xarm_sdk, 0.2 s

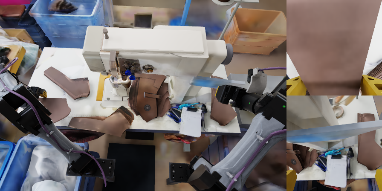R 234 -307 326, 70 15 -70, -3 -97 -24, 93. L 275 516 68, 14 -17 -98, 99 -7 15, 59. Camera -94 7 864, 49 1 -87, 5 -100 2
right.set_servo_cartesian([233.9, -307.3, 325.9, -161.3, -42.4, -14.7])
right.set_gripper_position(850)
left.set_servo_cartesian([274.7, 516.4, 68.4, 171.3, 9.0, 84.3])
left.set_gripper_position(536)

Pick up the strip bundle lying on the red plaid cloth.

right.set_servo_cartesian([234.2, -218.7, 348.7, -136.0, -56.9, -20.8])
left.set_servo_cartesian([259.5, 448.0, 166.9, 154.1, -0.3, 64.5])
left.set_gripper_position(349)
